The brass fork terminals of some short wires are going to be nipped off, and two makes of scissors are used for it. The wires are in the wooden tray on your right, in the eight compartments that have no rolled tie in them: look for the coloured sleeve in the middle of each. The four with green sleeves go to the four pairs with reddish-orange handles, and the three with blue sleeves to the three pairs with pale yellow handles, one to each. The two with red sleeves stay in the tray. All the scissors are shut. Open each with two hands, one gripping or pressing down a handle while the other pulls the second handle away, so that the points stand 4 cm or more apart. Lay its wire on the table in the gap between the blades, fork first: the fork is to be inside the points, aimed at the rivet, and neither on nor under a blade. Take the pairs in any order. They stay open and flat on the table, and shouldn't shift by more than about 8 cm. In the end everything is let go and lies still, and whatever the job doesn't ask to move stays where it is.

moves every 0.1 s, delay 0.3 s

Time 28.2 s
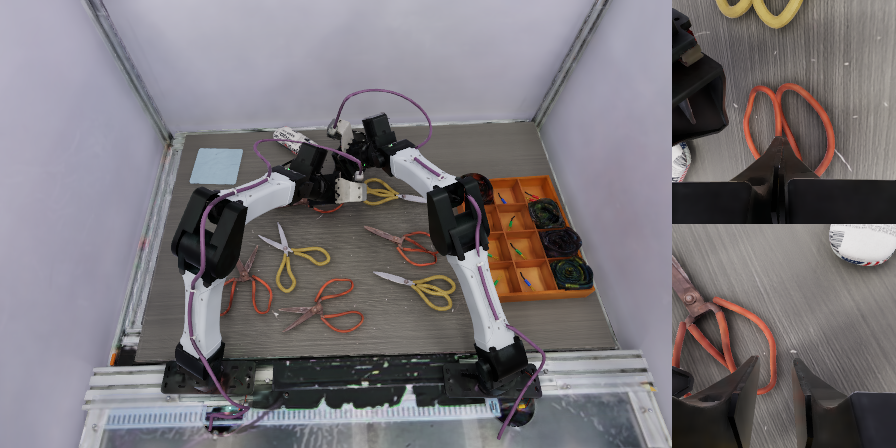C559 R491723427421554529540510591022 L492725408553577536497544410000

R498503498 L500498501
R499501498
hold
hold
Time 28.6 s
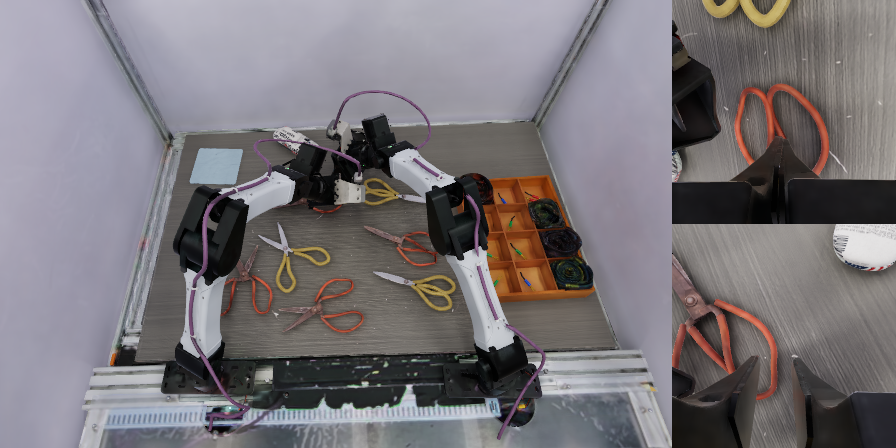C559 R491724426420553528539510592022 L492727408553578533495542409000

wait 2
R500509500 L499508502
R500518500 L499516503501500500500
R500524500 L499522502
R500530498 L499526501
R500528497 L499524498
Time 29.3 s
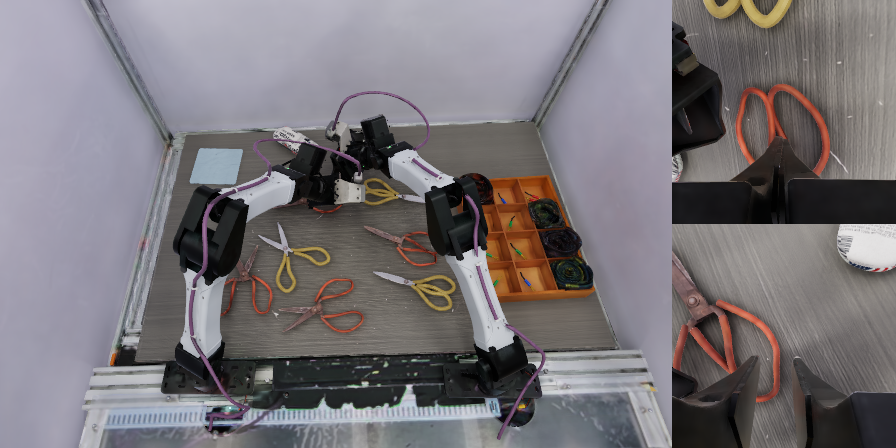C559 R490724426420553528539510592022 L492727408553578533495542409000

R501522498 L499521497
R500513499 L499515497
R500508500 L499511497
R501508499 L498510496
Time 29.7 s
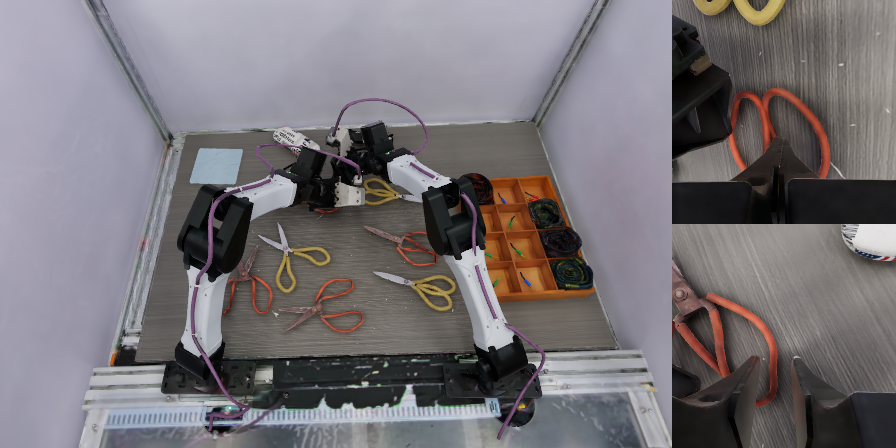C559 R490730426420553528539510592022 L492731409553578534495543410000

R501509498 L498510496
R501509497 L498511495
R501509497 L498509495
R501509497 L499506498
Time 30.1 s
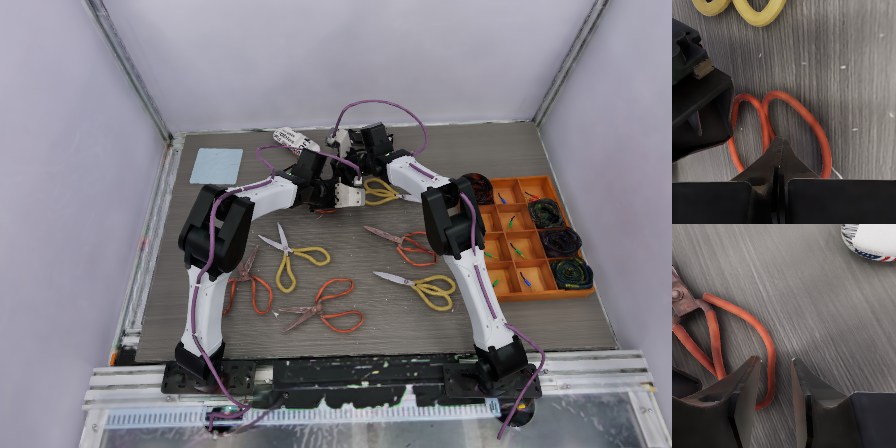C559 R490730427420552529538509592022 L492732409554577535496544410000

R501505499 L500502500
R501503500
hold
hold
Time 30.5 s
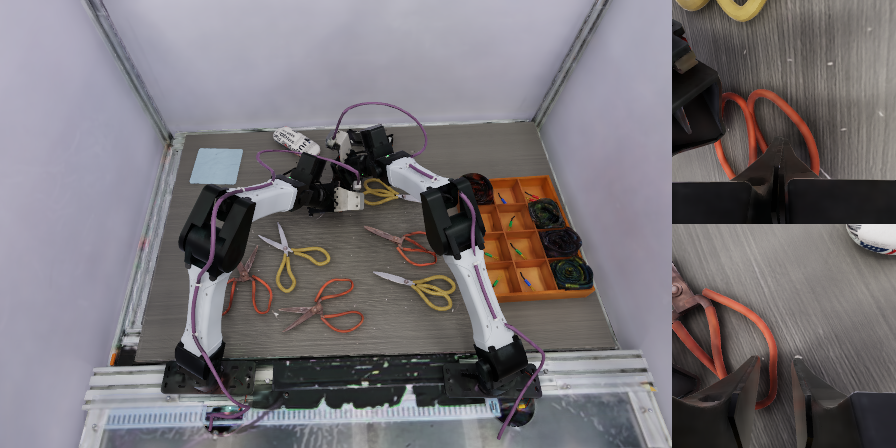C559 R490732426420553528538510592022 L491735408553578534495543410000

hold
R501509500499500499477 L500507499
R501517499498500499477 L500513498
R501515499498500499486 L502510496500499500500
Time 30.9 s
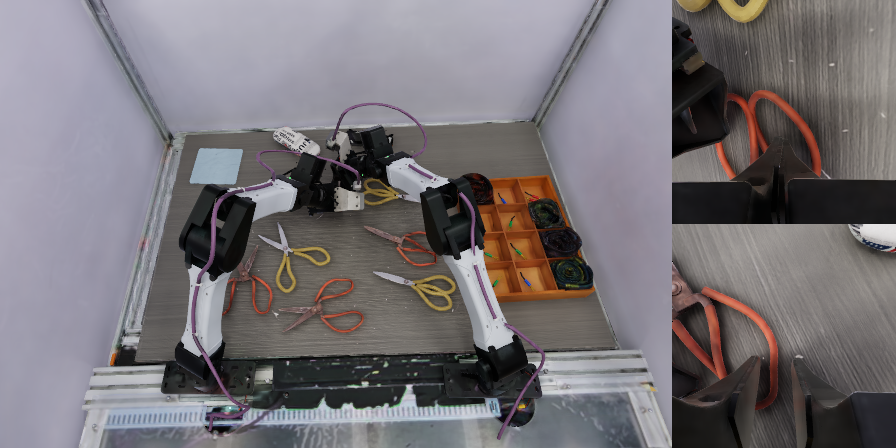C559 R490732426420553528538510592022 L491735408553577534495543410000

R500500500500500500500 L500500500500500500500
L500500500500500500500
hold
hold
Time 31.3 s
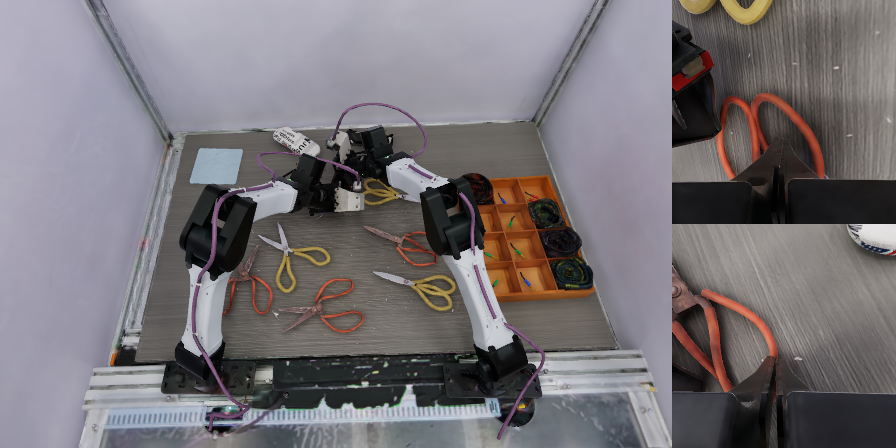C559 R490732426419552528538510592000 L492735409554576536495545411000

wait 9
R501500500499500500523 L498499503
R501499500499500500523 L495497508
R500494500500500500520 L497491507
R500489500 L498485507501500499500
R500485496499499500500 L500479503
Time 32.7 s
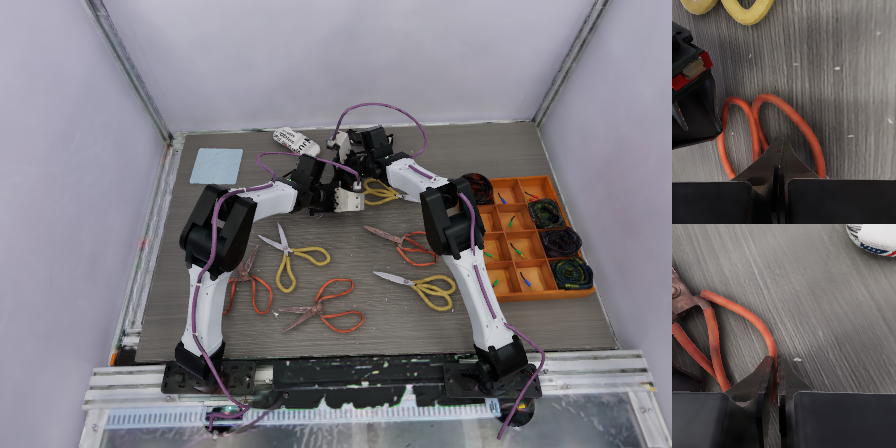C559 R490732426419552528538510592011 L492735409554576536495545411000

R501481492498497500500 L502473501
R499474494499494500500 L503467498501500499500
R496467497499491499500 L503462496
R494466502501490500500 L504463496501500499500
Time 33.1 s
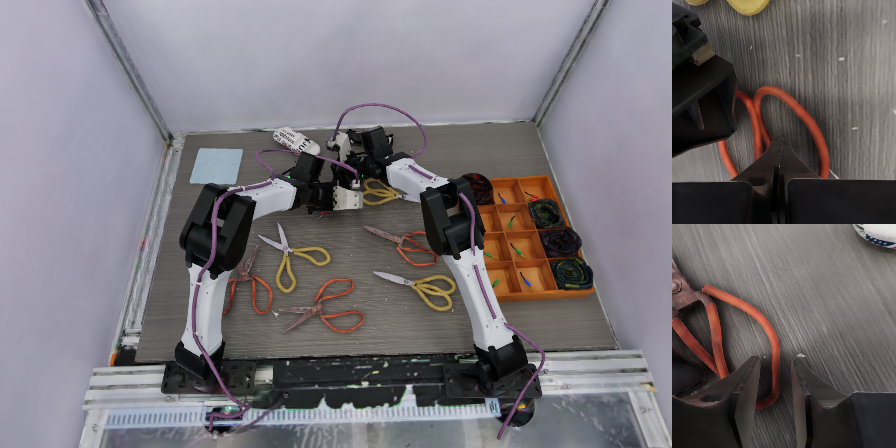C559 R490733425420553527538511592022 L490735410553577535495544410000

R492472507503489502500 L505466499502499498500
R496490500500491501500 L505469502503499498500
R499503494497494500500 L505472504504499498500
R500504492497496500500 L506472505505499497500
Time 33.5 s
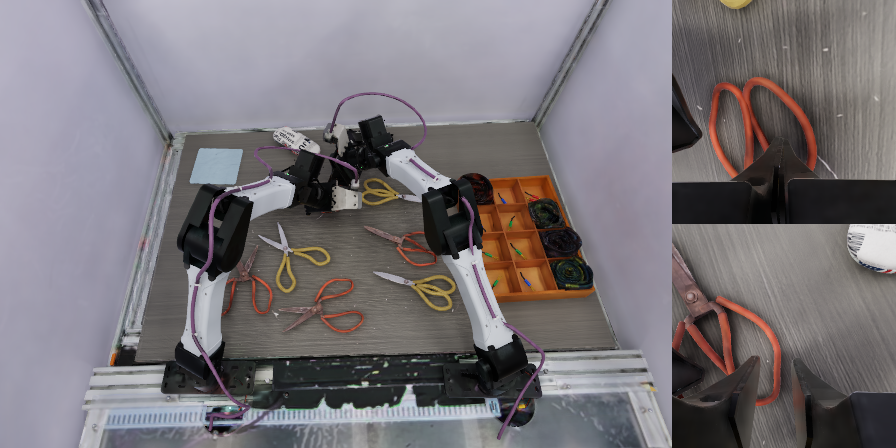C559 R489725427419554524534509594022 L489734407551580531494539408000

R500496495499497501500 L507471507506499497500
R499492498501497502500 L507470508506499496500
R499492498501497502500 L507471508506499496500
R498492499501498502500 L507472508506499497500
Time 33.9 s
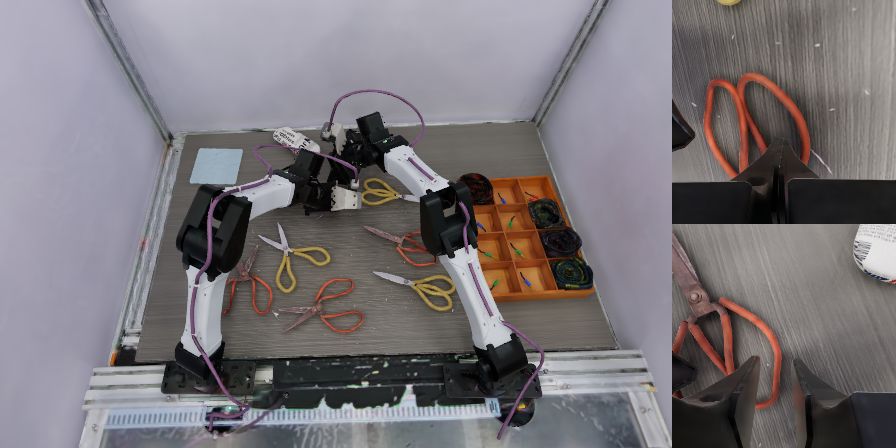C559 R488726426419555519530511595022 L488734406551581529494537407000

R498492500 L506479506504499497500
R499492501 L504491503
R499493501 L501502499
R500493502 L499508498
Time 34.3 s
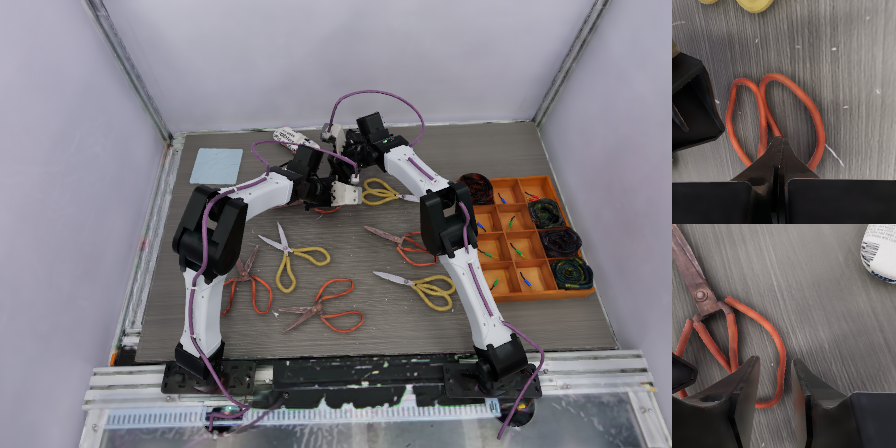C559 R488726425418554517528512595022 L490727408553578533495542409000

R499494502 L499508498
R500494502 L499507498
R500494502 L499507498
R500494502 L499507499
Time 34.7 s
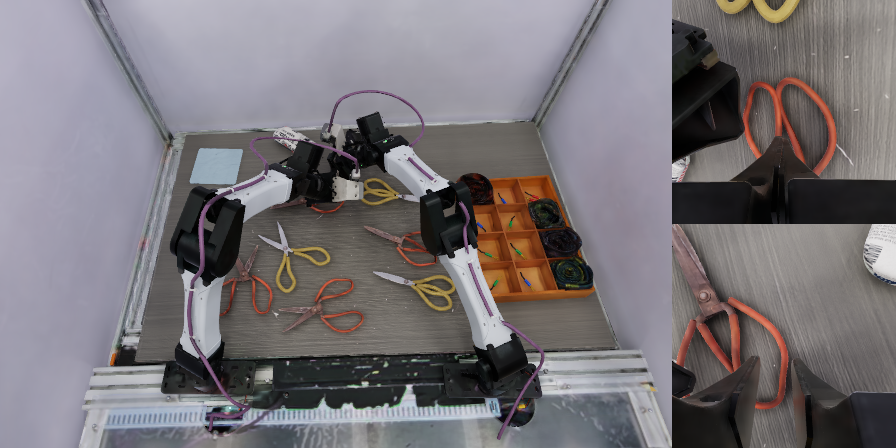C559 R488726425418554517527512596022 L490724409554577535496543410000

R500494502 L499507499
R499494502 L499507499
R499494502 L499507499
R500495502 L499507499
R500497501 L499506499
L499506499
L499504499
L499503499
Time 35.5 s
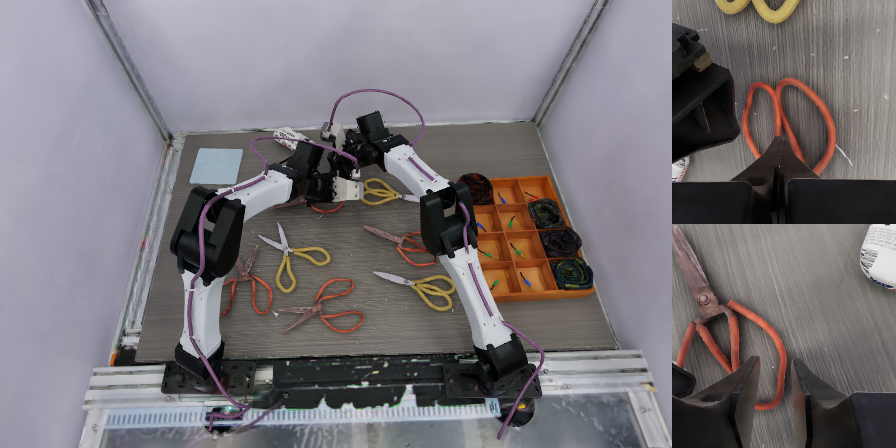C559 R487725425417554517527511596022 L491725409554577534496543410000

hold
hold
hold
hold
